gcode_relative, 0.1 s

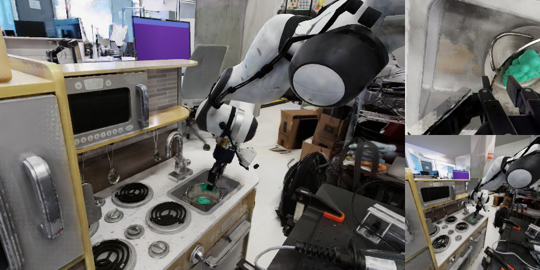R 693 -217 -2, 18 19 -96, -33 94 12, 27. Camera 231 396 492, 60 -71 -36, -75 -66 4

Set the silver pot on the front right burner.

G91 G1 X-0.2 Y0.3 Z0.5 A0.0 B0.0 C0.0 S27.8
